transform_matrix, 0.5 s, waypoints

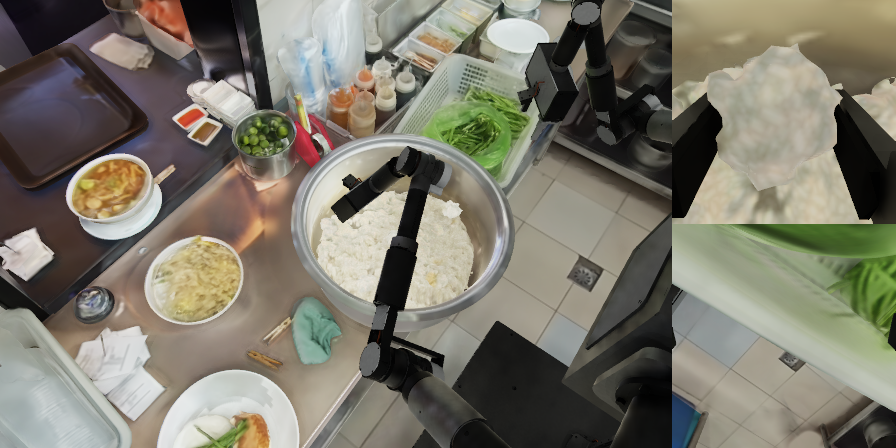R 396 -414 165, 3 2 -100, 67 -74 1, 82. L 619 -8 70, 43 0 -90, -13 -99 -7, 35. Camera 228 522 1043, 33 -41 -85, -78 -62 0
right matrix: 0.743 0.669 0.029 0.396 0.669 -0.743 0.016 -0.414 0.033 0.007 -0.999 0.165; gripper: 0.082
left matrix: 0.893 -0.131 0.431 0.619 -0.147 -0.989 0.003 -0.008 0.426 -0.066 -0.902 0.070; gripper: 0.035

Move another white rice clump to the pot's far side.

right matrix: 0.742 0.670 0.032 0.397 0.670 -0.742 0.018 -0.412 0.036 0.008 -0.999 0.167
left matrix: 0.893 -0.133 0.429 0.623 -0.150 -0.989 0.005 -0.005 0.423 -0.069 -0.903 0.053; gripper: 0.034
